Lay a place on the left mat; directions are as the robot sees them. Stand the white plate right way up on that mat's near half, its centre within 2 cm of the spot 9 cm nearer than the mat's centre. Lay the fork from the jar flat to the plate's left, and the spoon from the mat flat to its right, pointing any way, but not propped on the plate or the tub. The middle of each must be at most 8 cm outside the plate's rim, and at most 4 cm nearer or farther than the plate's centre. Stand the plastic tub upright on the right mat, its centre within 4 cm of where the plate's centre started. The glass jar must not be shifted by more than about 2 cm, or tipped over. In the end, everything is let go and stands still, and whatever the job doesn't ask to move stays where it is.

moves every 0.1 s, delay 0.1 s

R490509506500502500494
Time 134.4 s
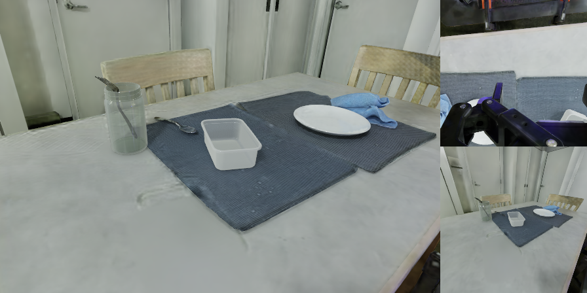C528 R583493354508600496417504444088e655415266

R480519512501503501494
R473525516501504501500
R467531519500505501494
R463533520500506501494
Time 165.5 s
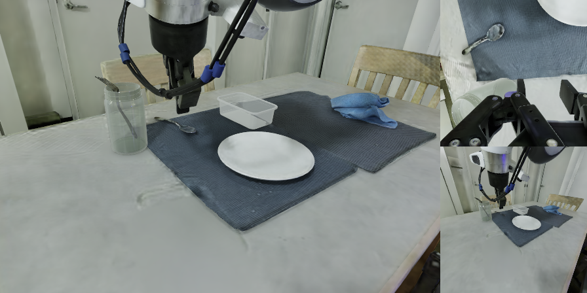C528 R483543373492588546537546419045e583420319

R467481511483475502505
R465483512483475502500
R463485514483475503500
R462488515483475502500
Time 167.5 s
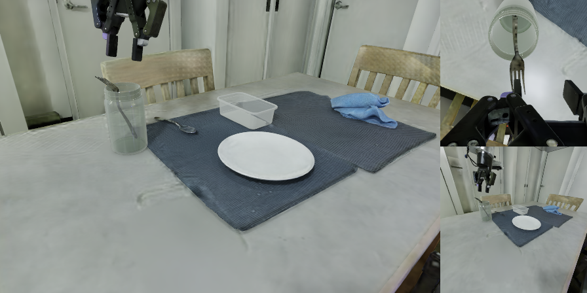C528 R458529385488597478593503462052e574449348

R483495506495496505500
R486496505496497505500
R489495504496498505500
R491495505497498505500
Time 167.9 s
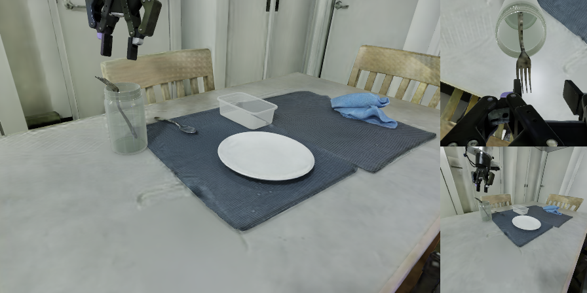C528 R456529385489596475594502465052e570455348

R492494505497499505500
R493495504498499504500
R495496502498499503500
R497498500
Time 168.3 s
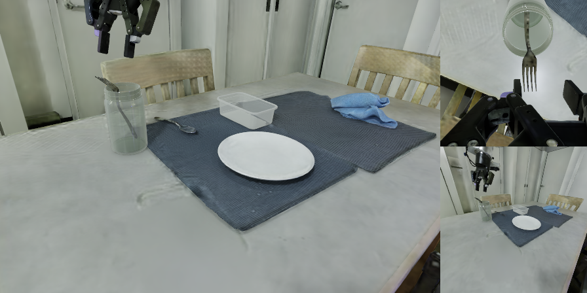C528 R454528386486595473594504466052e569457348

hold
hold
hold
hold
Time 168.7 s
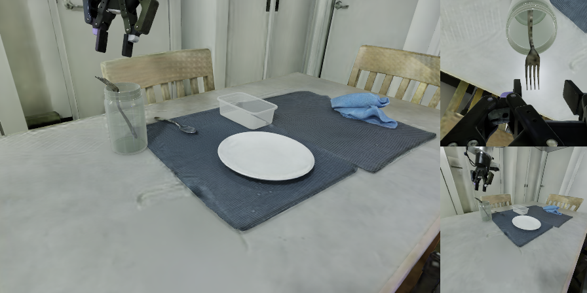C528 R453528386485595472594505467052e569459349

hold
R498512499501499499500
R496521498502498499500
R494528497503498499500
R493528499504498499500
R493520504505499500500
R493517507505499501500
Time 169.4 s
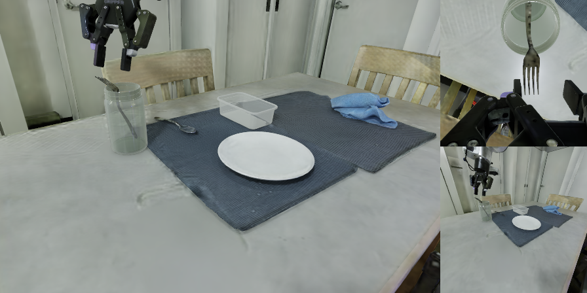C528 R453534383487594470595503469052e568461348

R494514509506500501500
R494514510506500501500
R494514509506500501500
R495515509506500501500
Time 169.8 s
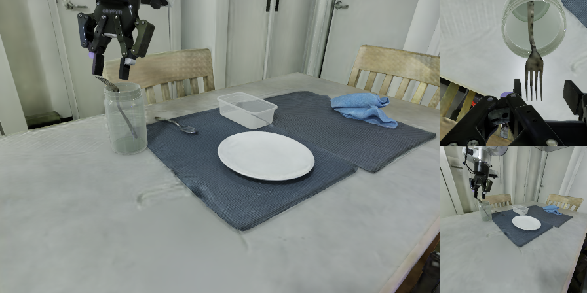C528 R452538382487594469595503469052e567463348

R495515508506500501500
R495515508506500500500
R496512508506500500500
R496509509506500500500
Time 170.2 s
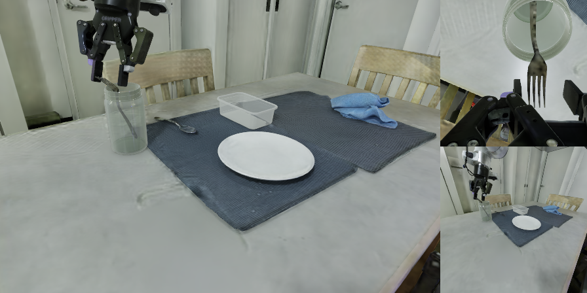C528 R451541381487594469595503470052e566464348

R496506510506500501500
R497505511506500501500
R497505511506501501500
R497505511506501500500
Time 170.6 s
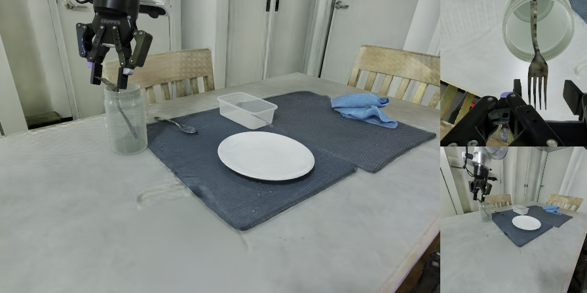C528 R451541381487594470595504470052e566465348

R499505508505500500500
R499503504503500500460
R499502501502500500460
R501501500501501500460
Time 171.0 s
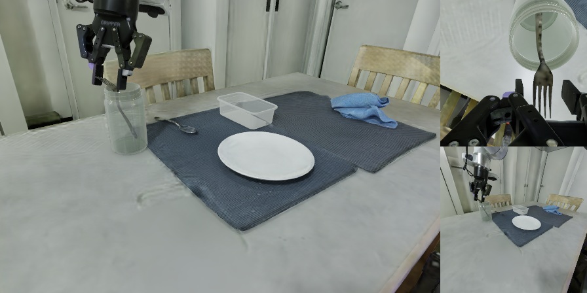C528 R450543384486596474595506470043e566465348

R502500500500501499461
R503500500500501499471
R503499500500501499477
R503499500500501499477
